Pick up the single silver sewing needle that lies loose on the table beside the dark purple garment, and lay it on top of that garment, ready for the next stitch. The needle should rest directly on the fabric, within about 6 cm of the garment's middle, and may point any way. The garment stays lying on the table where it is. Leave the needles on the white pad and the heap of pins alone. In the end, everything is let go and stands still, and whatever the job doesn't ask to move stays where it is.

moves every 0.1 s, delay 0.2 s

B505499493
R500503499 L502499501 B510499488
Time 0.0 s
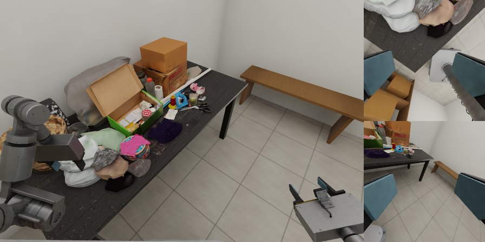C545 R599641315500535594594468511082e608620183 L395643332501600500600499502082e391617290 E500545

R500503499 L502499501 B515498484
B518497481
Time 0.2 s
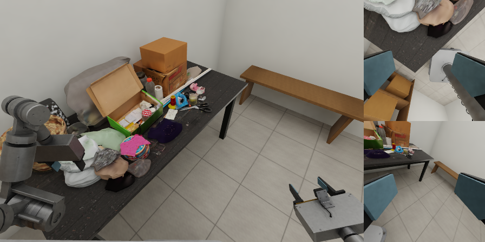C545 R599641315500534594594468511082e608620184 L395643332501600499600499502082e391617291 E500545

B519496480
B519496480
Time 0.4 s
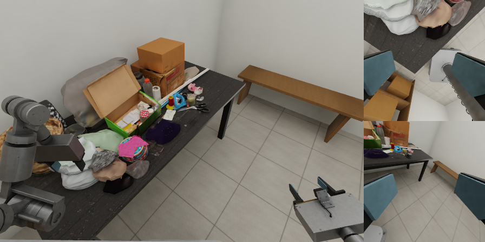C545 R599641315500534594594468511082e608620183 L395643332501600499600499502082e391617290 E500545

B519496480
B519496480
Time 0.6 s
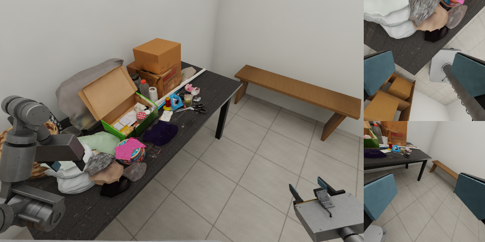C545 R599641315500534594594468511082e608620183 L395643332501600500600499502082e391617290 E500545

B519496480
B519496480
